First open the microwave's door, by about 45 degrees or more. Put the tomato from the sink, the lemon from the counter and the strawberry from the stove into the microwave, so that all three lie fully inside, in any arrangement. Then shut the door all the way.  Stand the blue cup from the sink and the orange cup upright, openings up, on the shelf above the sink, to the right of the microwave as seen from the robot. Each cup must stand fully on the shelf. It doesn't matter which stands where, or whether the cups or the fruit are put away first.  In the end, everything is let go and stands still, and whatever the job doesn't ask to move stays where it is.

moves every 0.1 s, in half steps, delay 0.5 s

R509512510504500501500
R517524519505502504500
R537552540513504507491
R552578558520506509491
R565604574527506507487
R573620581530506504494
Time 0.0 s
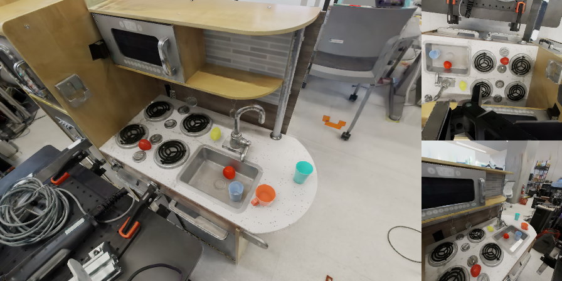C549 R421501332498600502408498540088e371436222

R576626584532506499489
R578626585532508494494
R578624585530508487488
R578624587527508482493
R578622587522508478489
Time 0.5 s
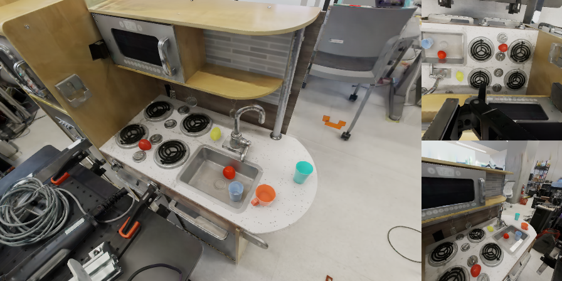C549 R429511341497599512410492543074e375434227

R577624589519508477495
R572622591514506477493
R571620593510506478500
R564606588507506481500
R559590584505506487500
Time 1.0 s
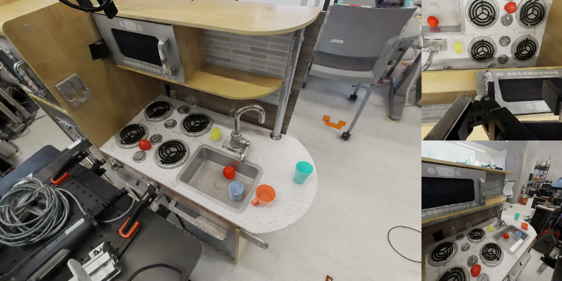C549 R444534358505595530412490546059e384434242

R548564568503504491500
R538544554502504494500
R526520535
R516506521
R509498512
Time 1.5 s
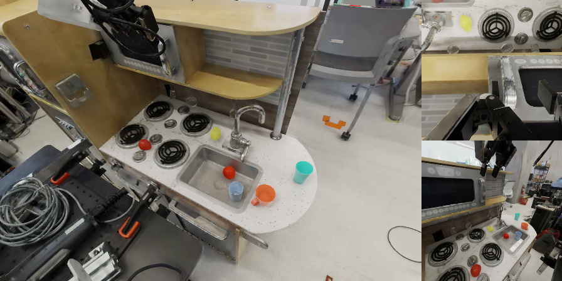C549 R456556373519591537413498549051e395439263

R507496505
R506496502501502496460
R504498501501502498460
R504500501501500498460
R502500501501500498462
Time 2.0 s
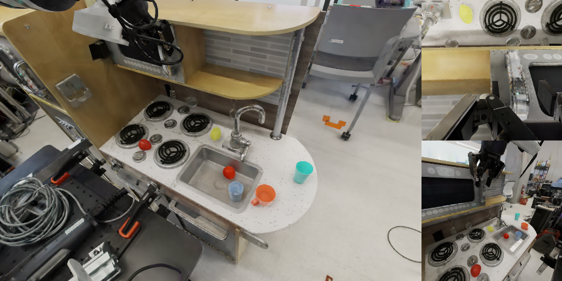C549 R461564380521590537413499550051e400444274

R502500501501500498471
R503502499500500500476
R503502499502500501476
R503502499502500501476
R494502487499506502490
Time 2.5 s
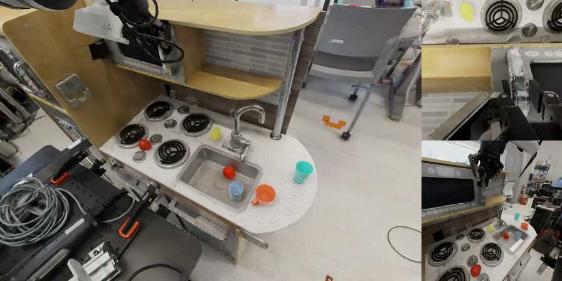C549 R462563381522590537414500550026e400444274

R483502475497510503490
R459502447489524507490
R434502422483534511490
R396502391478546520490
R367500373474554525490
R340500372473558529490
R321500376474558531490
